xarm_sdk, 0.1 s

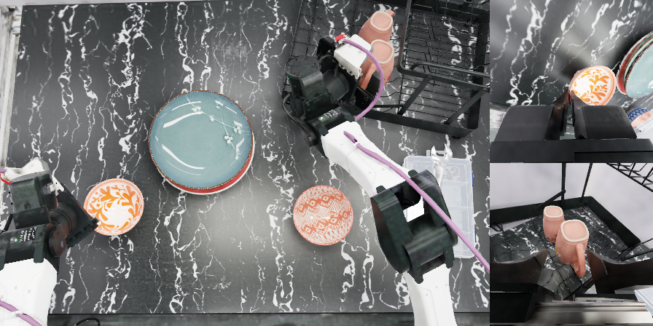R 561 -206 96, 67 -72 -17, -71 -69 15, 90. L 258 335 88, 40 6 -91, 57 -80 20, 5. Camera 123 39 1025, 25 0 -97, -1 -100 0
right.set_servo_cartesian([561.4, -206.2, 96.2, 138.2, -77.2, -4.7])
right.set_gripper_position(848)
left.set_servo_cartesian([257.9, 335.1, 88.2, 167.9, -21.0, 39.7])
left.set_gripper_position(45)

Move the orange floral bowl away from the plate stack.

right.set_servo_cartesian([529.8, -180.2, 136.7, 142.3, -78.6, -9.7])
right.set_gripper_position(850)
left.set_servo_cartesian([313.3, 346.4, 115.5, 164.4, -23.5, 46.6])
left.set_gripper_position(0)
